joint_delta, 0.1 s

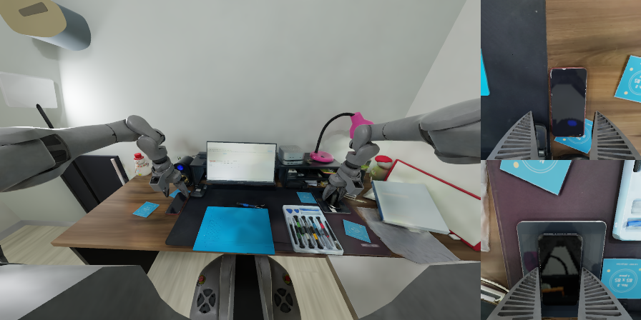R joints 17 -46 -136 -48 -64 57 -7, 344 -481 33, 20 -2 -98, 7 100 0, 64. L joints 2 57 85 -71 55 -71 -39, 333 359 68, 20 -1 -98, 4 100 0, 97. Base. Camera -241 23 573, 89 0 -46, 0 -100 0

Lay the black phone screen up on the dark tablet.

R494503500506500497498459 L500500500500500500500501 B500500500
